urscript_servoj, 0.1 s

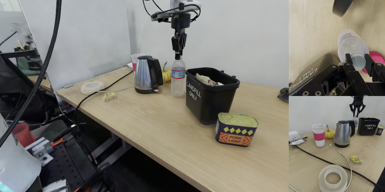R joints -3 25 2 -97 0 122 69, 665 -20 206, 0 1 -100, 95 31 0, 28. Camera 121 -400 356, 57 67 -47, 74 -67 -6
servoj([-0.0572, 0.4307, 0.0289, -1.6920, 0.0004, 2.1289, 1.2050])
rq_move(175)

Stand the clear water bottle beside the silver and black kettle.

servoj([-0.0559, 0.4688, 0.0301, -1.6742, -0.0094, 2.1443, 1.1859])
rq_move(255)
